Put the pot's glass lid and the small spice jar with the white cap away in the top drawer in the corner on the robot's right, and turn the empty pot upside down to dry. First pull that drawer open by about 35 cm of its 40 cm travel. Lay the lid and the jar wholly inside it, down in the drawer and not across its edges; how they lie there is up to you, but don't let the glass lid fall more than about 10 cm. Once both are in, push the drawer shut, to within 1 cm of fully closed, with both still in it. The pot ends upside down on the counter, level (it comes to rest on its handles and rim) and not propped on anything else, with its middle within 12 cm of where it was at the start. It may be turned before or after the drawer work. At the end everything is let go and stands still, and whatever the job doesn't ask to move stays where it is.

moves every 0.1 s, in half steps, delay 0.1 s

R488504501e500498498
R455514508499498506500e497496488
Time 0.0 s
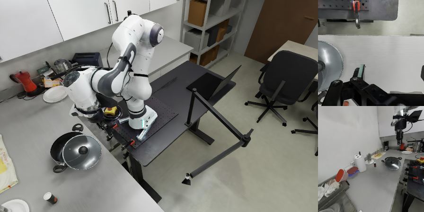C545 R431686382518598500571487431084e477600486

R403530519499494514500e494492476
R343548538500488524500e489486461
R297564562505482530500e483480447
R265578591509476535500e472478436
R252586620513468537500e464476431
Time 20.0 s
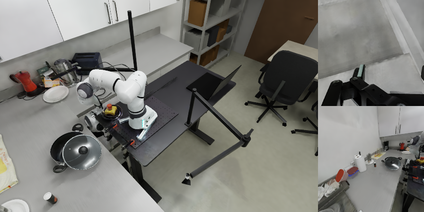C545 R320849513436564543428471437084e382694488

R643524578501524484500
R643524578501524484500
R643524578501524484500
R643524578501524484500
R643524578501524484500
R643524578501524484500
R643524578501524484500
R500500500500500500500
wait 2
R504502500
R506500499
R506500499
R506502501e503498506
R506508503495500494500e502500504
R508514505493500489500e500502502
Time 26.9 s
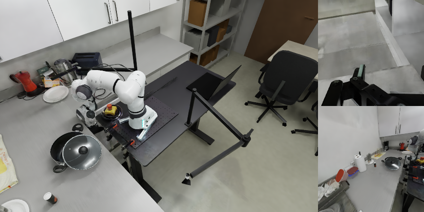C545 R334851503471594516422486439084e380691484

R506504481492496499500
R489502467494494501500
R482500459496494502500
R481498462496494502500
R483498471498494502500
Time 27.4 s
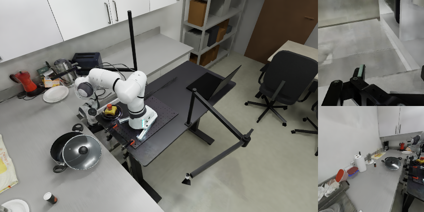C545 R338851504474596513421486440084e382692490

R491498485
R496498496
hold
R500500504
R501500506
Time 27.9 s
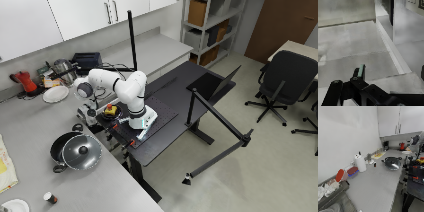C545 R336851501473596511423486438084e382692488

R500500504
R500500504
R502500504
R500500504
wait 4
R517508511499518494500
R534516521501532486500
R556518525500540478500
R566518520498540474500
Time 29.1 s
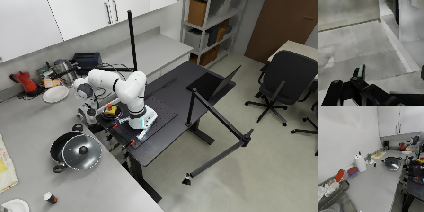C545 R340852505478596514417489445084e381692487

R573510512492532475500
R581504509486526473500
R573500510486520479500
R569484504478524482500
R562470493473528484500
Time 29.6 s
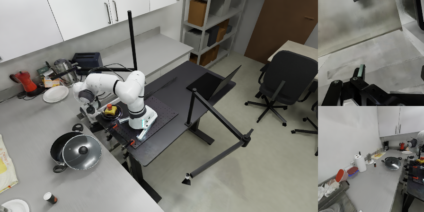C545 R354852508496599512408501460084e381696484

R551448483467538489500
R538428477463544495500
R509408465468548503500
R488392455472548506500
R469384443481548510500
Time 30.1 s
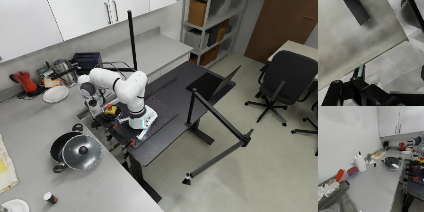C545 R363846507503600497402502479084e384692495

R460382435489548509500
R453390440499550510500
R449398448507554511500
R455396464511556513500
R462392475513556513500
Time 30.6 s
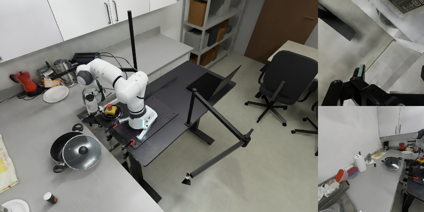C545 R352828499492599490401493513084e385672499

R469386491517554513500
R474382504519554512500
R484400525523552514500
R492418541527552516500e521396470
R496442549527548516500e523422484
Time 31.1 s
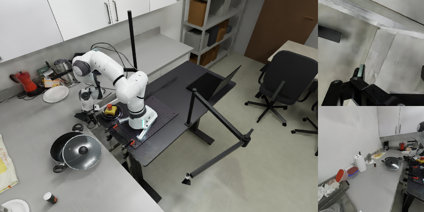C545 R344812500482598505411481542084e387654496

R493458557526544518500
R482474552522538518500
R482488542514532519500
R488500525507522513500
R495508512503514508500e505506514
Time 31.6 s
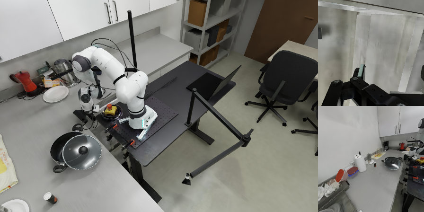C545 R340808510475594524426465558084e389647496

R500520504500508504500e499516510
R500526496
R497528494
R495526494
R493524495
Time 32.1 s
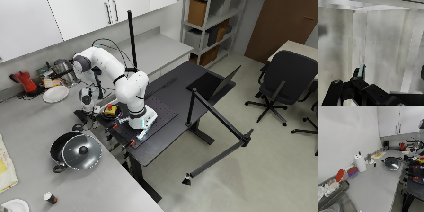C545 R341811512474593526429463561084e389649497

R493524495
R493524495
R493524495
R493520495
R494514497
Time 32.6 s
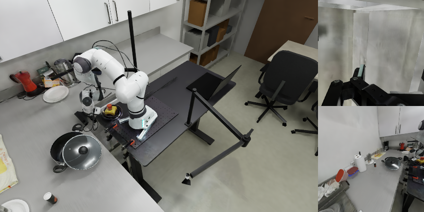C545 R341814511474593526429463560084e388652498

R494508497
R494504497
R496502496
R496502498
hold
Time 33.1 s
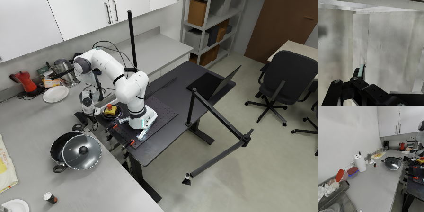C545 R340815511474593526430463561084e388653499

hold
hold
hold
hold
R507494489491498489460
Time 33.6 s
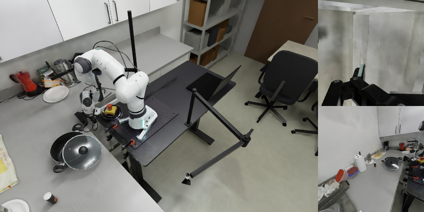C545 R340816511473593526430463561084e388653498

R512488479480496478460
R529484465473492466460
R550486449468486461461
R571492436468482461470e428564324
R584496426466480461478
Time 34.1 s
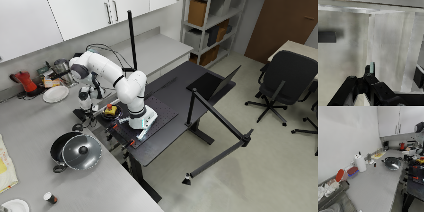C545 R342812508486598512426481564052e383655488

R580494433471482464487
R571492443473488470495
R544470470482492479500e497506494
R517442492489496489500
R490410505496500498500
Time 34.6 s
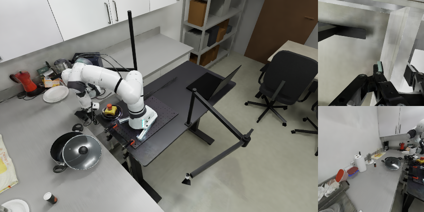C545 R355810499505600497419505558033e377661472

R472384506
R456360498507502515500
R449346490516502525500
R446342479525504532500
R451342470531504537500
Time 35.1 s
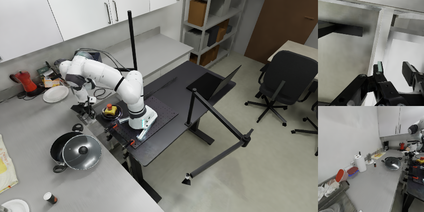C545 R351795502502600500419502558033e380651472

R471380468525504528500e567364440
R491418471514502517500
R507452483505502510500
R510474495
R508482499
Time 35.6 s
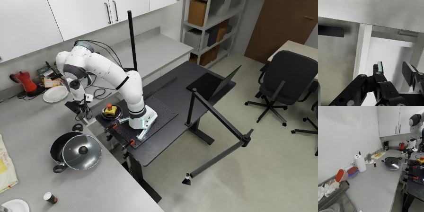C545 R344778498488598513420483558033e388631464

R504482496
R497482494
R495484494
R498490496
R500496498
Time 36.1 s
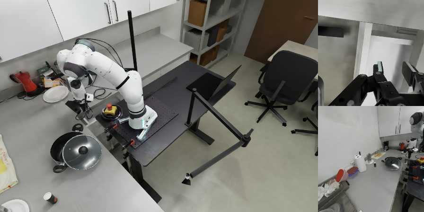C545 R345776498486598513421481559033e390629464

hold
hold
R500504502
hold
hold
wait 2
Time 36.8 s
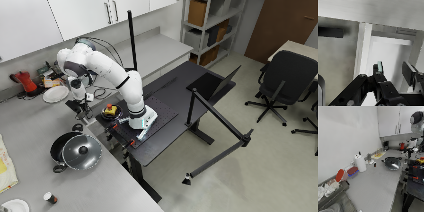C545 R345775498486598513421481559033e390628464

hold
hold
R496502500e495506494
R492504499500504502500e495506494
R486504495498510504500e496506496
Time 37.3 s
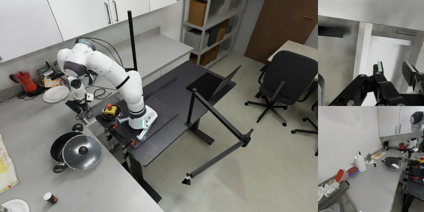C545 R345775498486598513421481558033e390628464

R477506494499516506500e496506496
R469506493497522510500e498504498
R459506492495530514500e498504500
R451506490495538516500e498502502
R451506494496540518500e499502506
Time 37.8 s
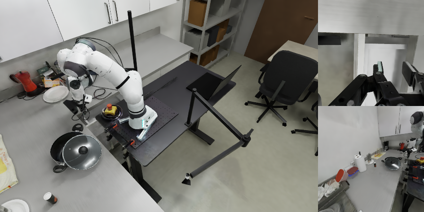C545 R340775497482597513428478566033e390628464

R446504497494548521500e501500508
R440500499492554523500e503498508
R440496505492558523500e503496508
R445496511492564523500e505494510
R449496517492568523500e505494512
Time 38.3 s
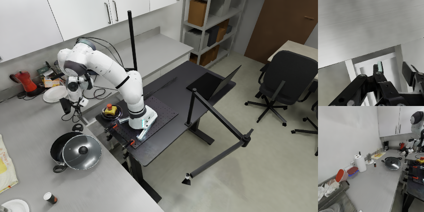C545 R330776497473595516450472582033e390629466

R458494526492570521500e507492513
R467490535492572519500e509490515
R471486541492576519500e511488513
R480484544490580519500e511486513
R490486545489584517500e513484511
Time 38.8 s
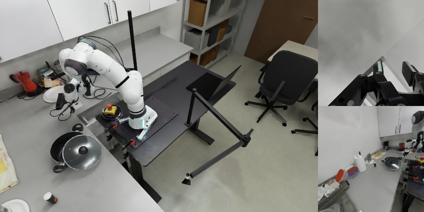C545 R319775503469592526498472596033e390629468

R502488546489586515500e513484511
R514490547487588511500e515482509
R526494544487590509500e515482509
R538496541485588507500e515482509
R549500536484588505500e515482511
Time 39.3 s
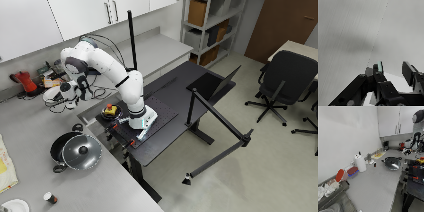C545 R318775514478591534550480584033e391628471

R559502529482588504500e515482511
R566504520482588502500e517482511
R571506508480588500500e517482509
R574508497480586498500e517482507
R575508485478584498500e515482507
